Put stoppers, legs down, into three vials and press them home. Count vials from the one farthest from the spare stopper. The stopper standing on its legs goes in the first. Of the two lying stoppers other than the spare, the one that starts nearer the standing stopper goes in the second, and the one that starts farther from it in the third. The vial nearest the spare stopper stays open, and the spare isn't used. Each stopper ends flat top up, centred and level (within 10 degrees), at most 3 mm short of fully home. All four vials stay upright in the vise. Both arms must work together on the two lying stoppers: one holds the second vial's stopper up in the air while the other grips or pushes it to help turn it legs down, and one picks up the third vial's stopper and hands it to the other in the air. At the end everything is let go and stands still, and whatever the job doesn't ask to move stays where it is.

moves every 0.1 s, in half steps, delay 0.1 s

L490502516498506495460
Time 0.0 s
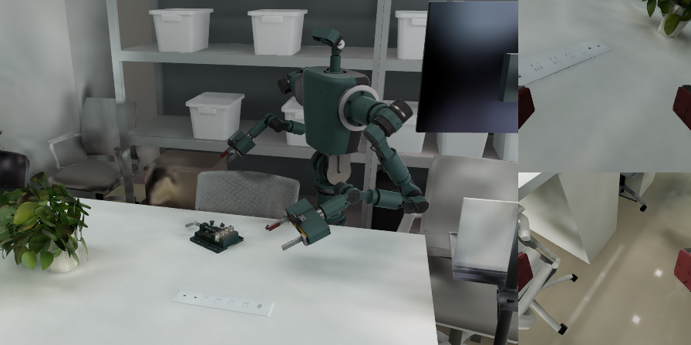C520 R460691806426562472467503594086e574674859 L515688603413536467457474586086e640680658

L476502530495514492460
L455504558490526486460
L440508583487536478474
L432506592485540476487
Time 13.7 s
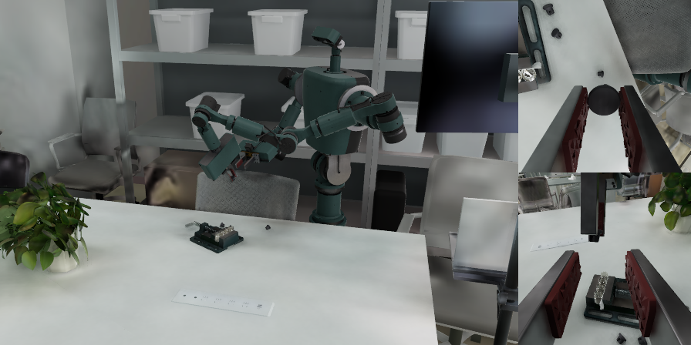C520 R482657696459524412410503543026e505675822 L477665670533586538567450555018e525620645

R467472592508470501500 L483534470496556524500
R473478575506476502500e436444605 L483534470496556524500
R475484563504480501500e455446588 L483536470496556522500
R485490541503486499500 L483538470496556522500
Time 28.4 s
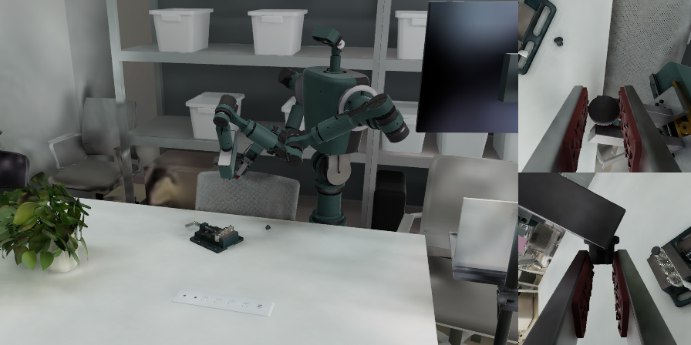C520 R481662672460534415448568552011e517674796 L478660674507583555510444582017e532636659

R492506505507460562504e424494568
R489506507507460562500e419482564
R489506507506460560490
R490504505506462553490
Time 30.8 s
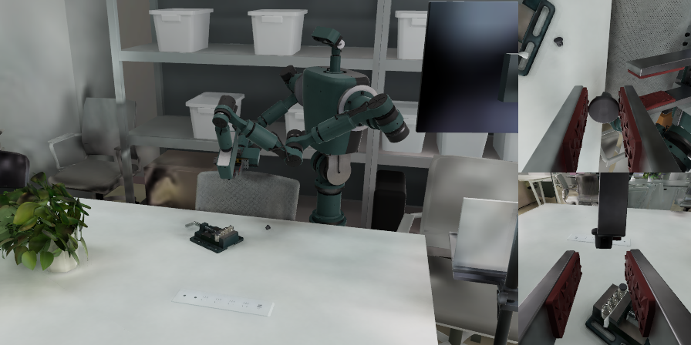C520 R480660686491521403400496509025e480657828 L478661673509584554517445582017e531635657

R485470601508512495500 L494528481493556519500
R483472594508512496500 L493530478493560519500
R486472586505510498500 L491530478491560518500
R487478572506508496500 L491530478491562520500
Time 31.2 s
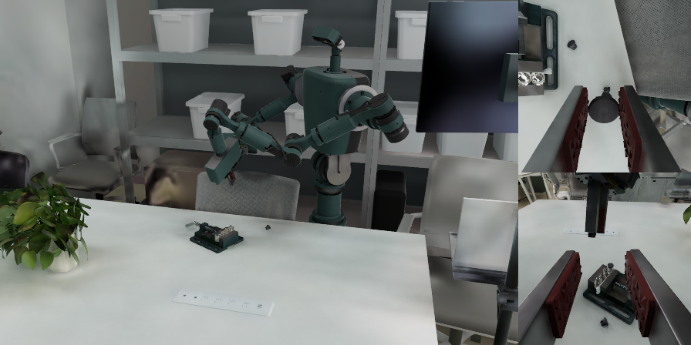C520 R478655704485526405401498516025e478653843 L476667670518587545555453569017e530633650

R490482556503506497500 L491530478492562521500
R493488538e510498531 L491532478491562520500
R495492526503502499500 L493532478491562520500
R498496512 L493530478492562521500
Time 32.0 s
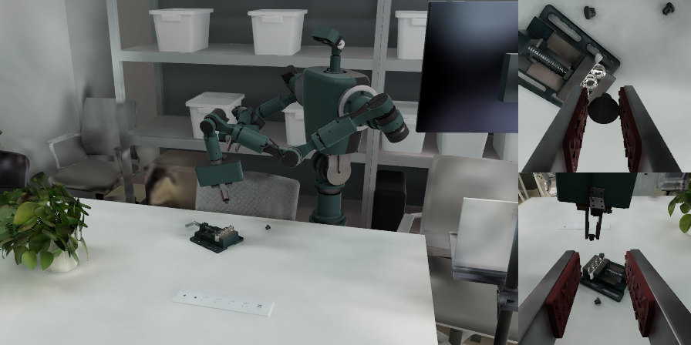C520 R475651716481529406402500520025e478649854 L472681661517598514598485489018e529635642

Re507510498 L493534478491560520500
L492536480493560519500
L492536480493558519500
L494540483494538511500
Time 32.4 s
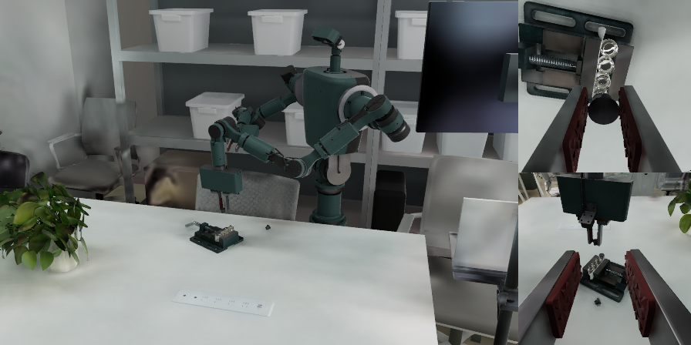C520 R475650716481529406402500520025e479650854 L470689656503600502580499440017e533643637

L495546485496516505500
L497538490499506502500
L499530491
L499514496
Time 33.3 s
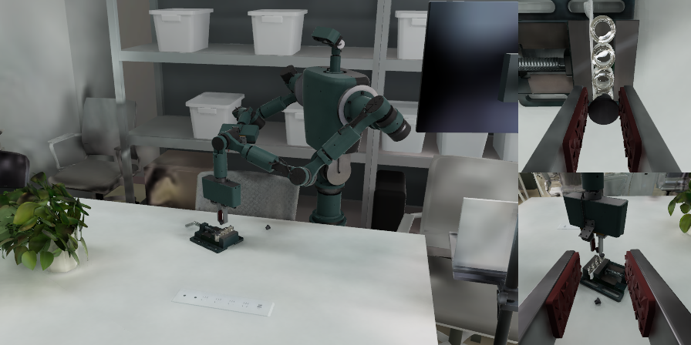C520 R475651716481529406402500520025e479650854 L469698654501600500576499434017e536648634

L501524503
L499522502
L500520500
L500518500
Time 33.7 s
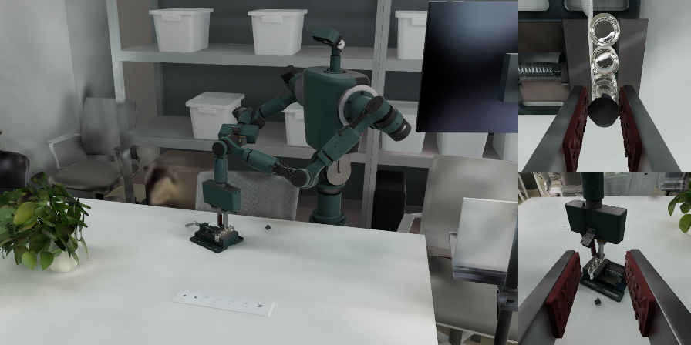C520 R475651716481529406402500520025e479650854 L469703654501600500576499434017e537649634

L502516501
L500514500
L500508500
hold
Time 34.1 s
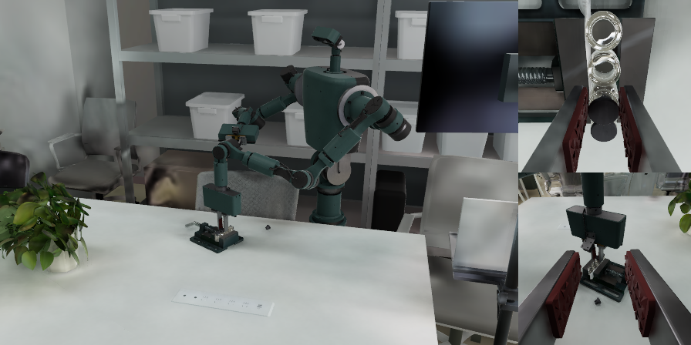C520 R475651716481529406402500520025e479650854 L469706654501600500576499434017e538650634

hold
hold
L500500500500500500514
L500500500500500500509
L497492497
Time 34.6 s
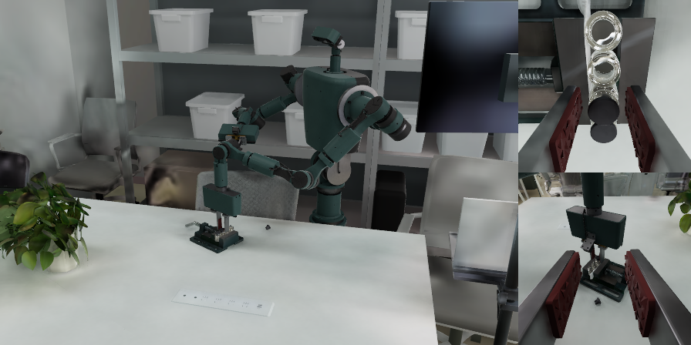C520 R475651716481529406402500520025e479650854 L469706654501600500576499434027e538650634

L495484496
L496484494
L496486494
L497494497500500500480
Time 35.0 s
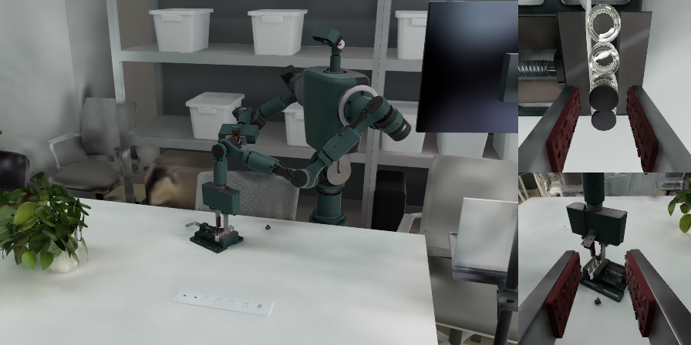C520 R475651716481529406402500520025e479650854 L469703653501600500575499434027e537649634

L498500499500500500480
L500502500500500500493
L500504500
L500510500
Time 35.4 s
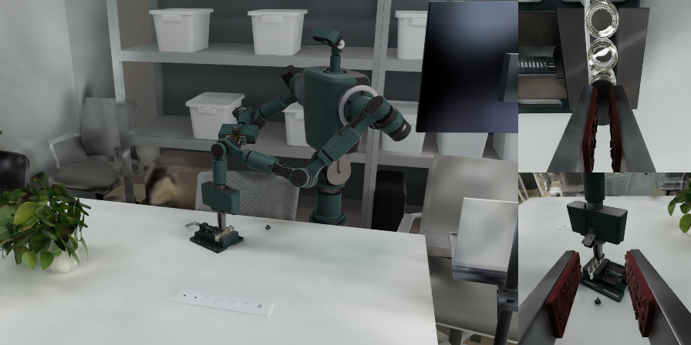C520 R475651716481529406402500520025e479650854 L468703653501600500576499434005e537648634

L500514500
L500512500
L499510502
L500506500
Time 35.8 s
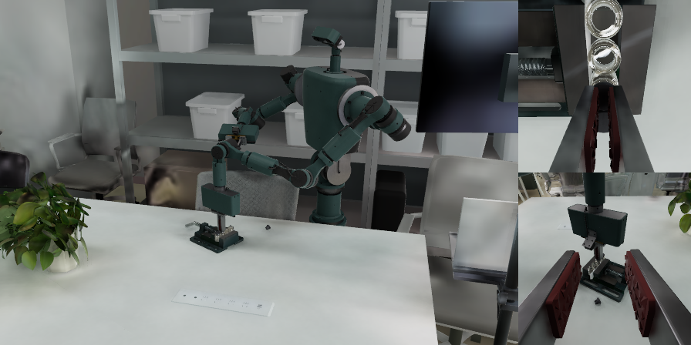C520 R475651716481529406402500520025e479650854 L468706653501600500576499435005e537649634

hold
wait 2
L499482502
L501464503
L532470524500504500523
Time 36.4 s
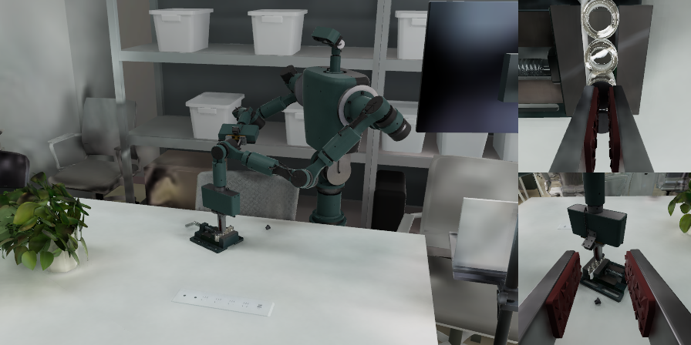C520 R475651716481529406402500520025e479650854 L469704652501600500575499434005e538650634

L559480547500508500523
L583496564500510500510
L596506575500512500500
L597518573501512498500
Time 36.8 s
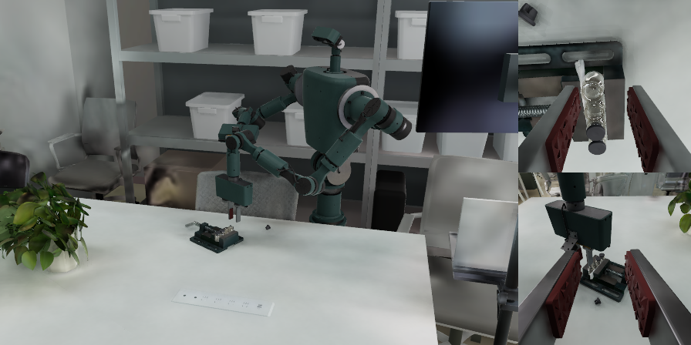C520 R475651716481529406402500520025e479650854 L482700663500600499571499430028e543657636

L594522570501512498500
L587528566500512500500
L579532563500512500500
L565532549501508498500e550542539
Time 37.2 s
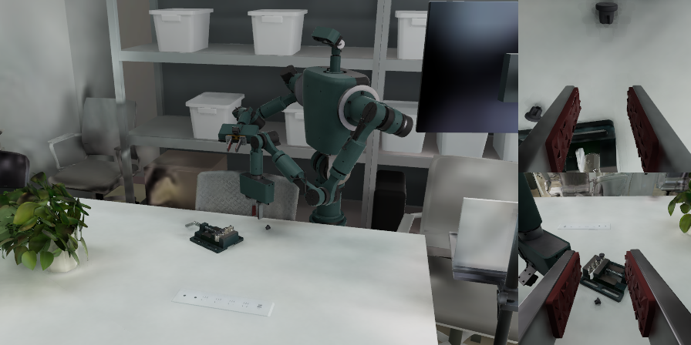C520 R475651716481529406402500520025e479650854 L502704678500600499565499424028e553669642

L552530538501506498500e547536540
L535524527
L518518515
L507510505
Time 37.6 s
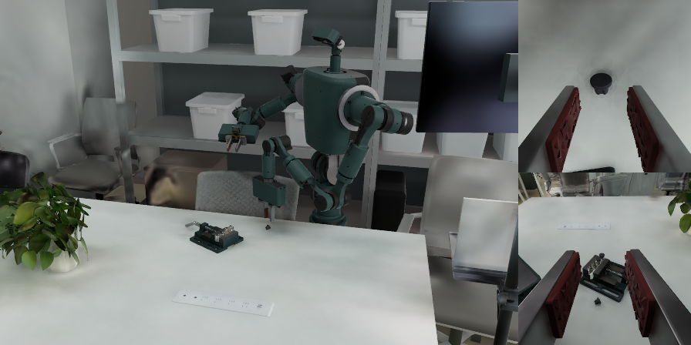C520 R475651716481529406402500520025e479650854 L511710685501600499562499421028e561675647

Le510506514
Le508506513
hold
hold
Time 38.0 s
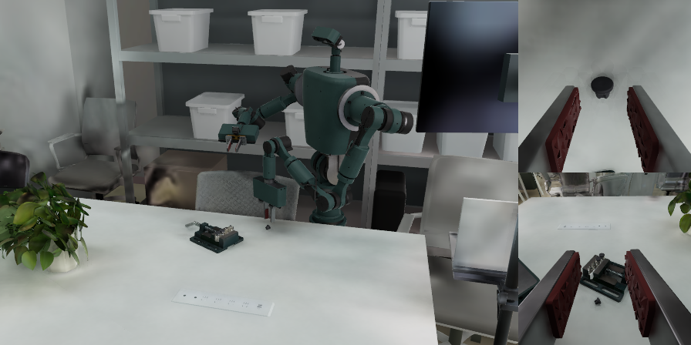C520 R475651716481529406402500520025e479650854 L511711686501600499562499421028e562676649

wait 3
L499514502
L497528501500498500500
L498528499
L501526498e523512519
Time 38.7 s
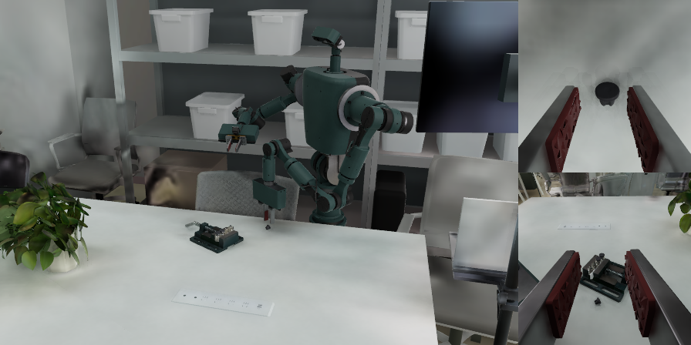C520 R475651716481529406402500520025e479650854 L511715687501600500563500422028e564677650

L500522500e525514526
L501520503
L502512501
hold
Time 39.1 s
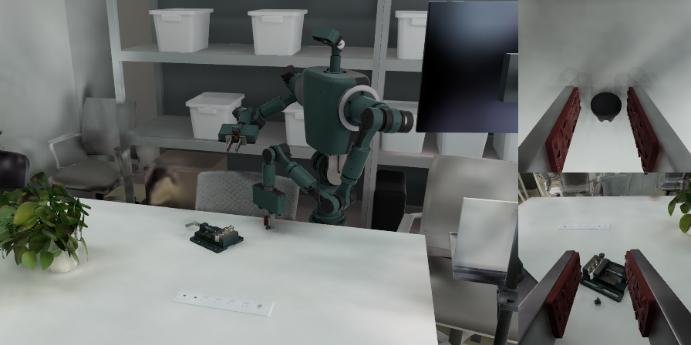C520 R475651716481529406402500520025e479650854 L511719686501600500563499422028e567678652

hold
hold
L500500500500500500484
L500500500500500500484
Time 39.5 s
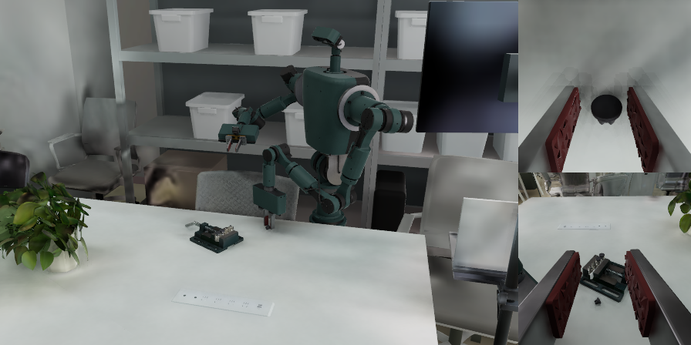C520 R475651716481529406402500520025e479650854 L511719686501600500562499422019e567678652

L499500502500500500493
L500500500500500500494
L500500500500500500494
L500500500500500500494
L500500500500500500504
hold
L498484499500498500500
L496468499500496500500
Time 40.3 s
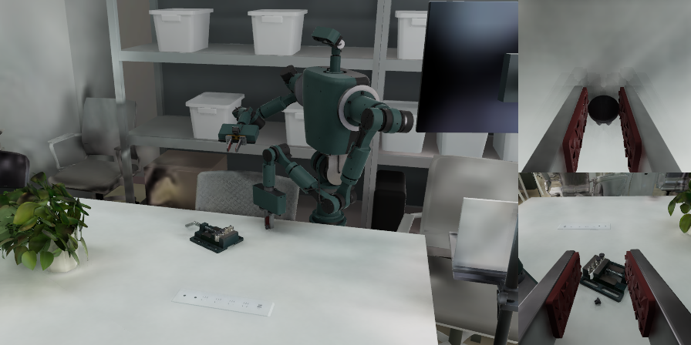C520 R475651716481529406402500520025e479650854 L512718686502600499563498422017e566678653

L479466492503472492500
L461470486505450485500e463470544
L453470483506444483500e455460543
L453468483507442481500
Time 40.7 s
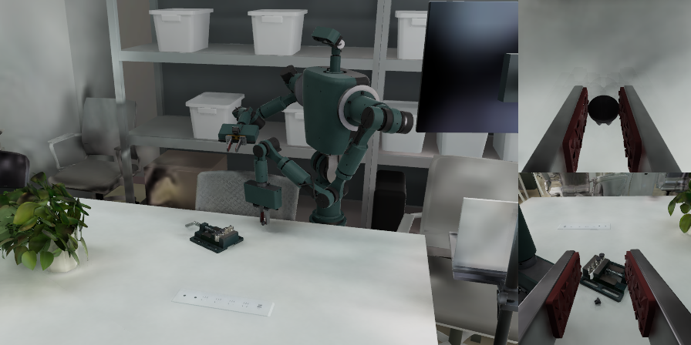C520 R475651716481529406402500520025e479650854 L506712683509600503580495441017e561674657

L452464485507442481500
L454460485505440481500
L458454487505440481500
L462450488506440483500
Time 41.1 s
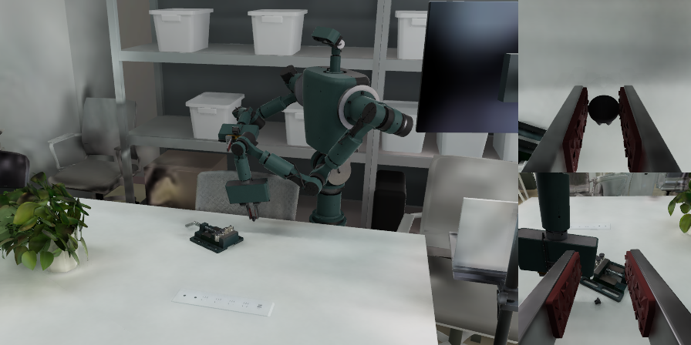C520 R475651716481529406402500520025e479651853 L496705679520597514597483483017e550663663

R505502491499506491500 L467444490506442483500
R509504482495512483500 L471438492507442481500
R517504464492522469500 L473434492506440483500
R526506452489530454500 L475432493506440483500
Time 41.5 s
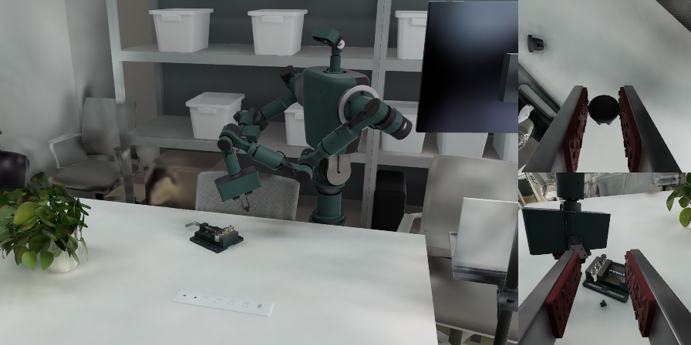C520 R477652712475530408406514530025e484658845 L489691677523592530588467533017e540650664

R531506445487532448500 L475434493507442481500
R532506441487534448500 L475434493507442481500
R534506440489534449500e592560376 L475432493504440482500
R534506440489534449500e599544379 L475432493504440482500
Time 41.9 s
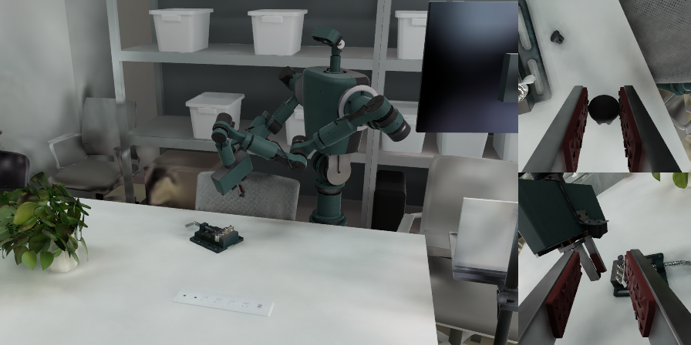C520 R483653700464533413429551549025e498671821 L484677675519588544558453567017e535641664

R534506440488534447500 L477438494506444483500
R532506441488534447500 L479440494505448485500
R519510443491526461500 L483450494505458487500
R506514447494518475500 L487460495503466491500
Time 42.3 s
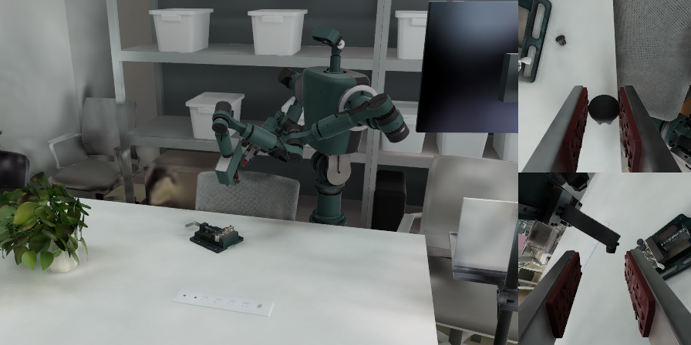C520 R489655687457541419466575556025e515675800 L479665674510584554522446581017e532633666

R490520452496508488500 L491474497502478494500
R477522451 L494484500501486496500
R479518465e504494482 L496492499501492498500
R487510476e509496486 Le499506491
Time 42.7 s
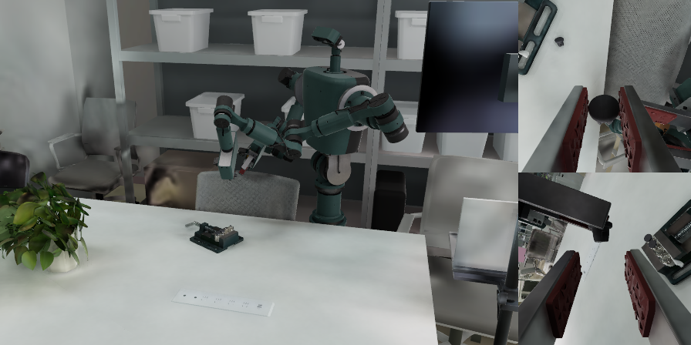C520 R485660677456542421473578557025e518674794 L478661673506583556509444582017e532631666

R494506487 Le499506491
hold
hold
hold
